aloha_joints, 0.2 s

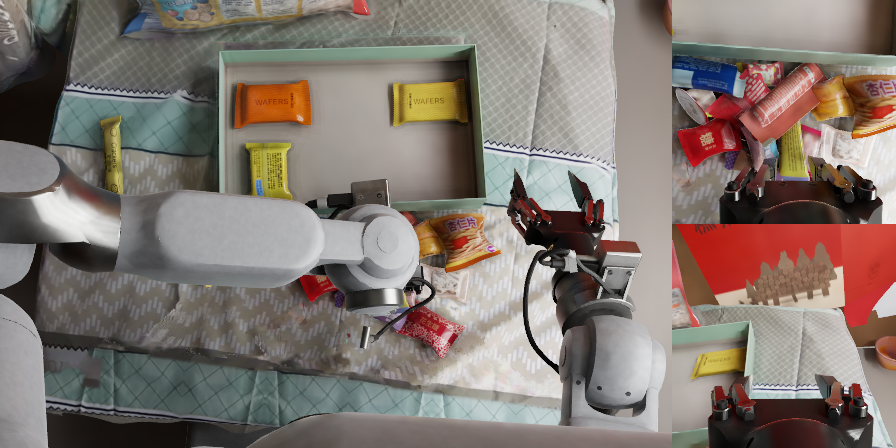R joints -88 86 38 106 7 -24 -12, 431 -233 112, 82 12 -56, 6 -99 -12, 69. L joints 9 -71 74 -94 -141 -5 -61, 285 -54 29, 3 -14 -99, 15 -98 14, 34. Camera 117 9 1176, 21 1 -98, 7 -100 0
[0.155, -1.247, 1.286, -1.635, -2.460, -0.086, -1.073, 0.39, -1.538, 1.505, 0.661, 1.844, 0.114, -0.419, -0.212, 0.79]

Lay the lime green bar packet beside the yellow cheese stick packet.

[0.157, -1.250, 1.286, -1.626, -2.461, -0.083, -1.071, 0.39, -1.538, 1.505, 0.661, 1.844, 0.114, -0.419, -0.212, 0.79]
